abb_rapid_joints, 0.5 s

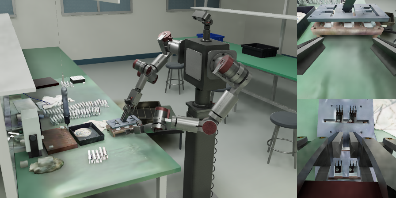R joints 153 -104 -112 -63 0 100 34, 474 -63 80, 49 4 -87, 14 -99 3, 12. L joints 53 86 -73 -63 -72 59 66, 455 64 55, 14 -89 -44, -99 -15 0, 80. Camera 930 1679 871, -32 -88 -34, -94 34 0
T_ROB_R: MoveAbsJ [153.3,-103.5,-111.9,-63.3,0.0,99.9,33.6], vmax, fine, tool0;
T_ROB_R: g_MoveTo 11.8;
T_ROB_L: MoveAbsJ [52.9,86.2,-72.9,-62.6,-72.2,59.1,65.9], vmax, fine, tool0;
T_ROB_L: g_MoveTo 79.9;

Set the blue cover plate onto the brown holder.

T_ROB_R: MoveAbsJ [153.2,-103.9,-112.2,-61.6,-0.3,98.3,34.2], vmax, fine, tool0;
T_ROB_R: g_MoveTo 0.0;
T_ROB_L: g_MoveTo 81.6;
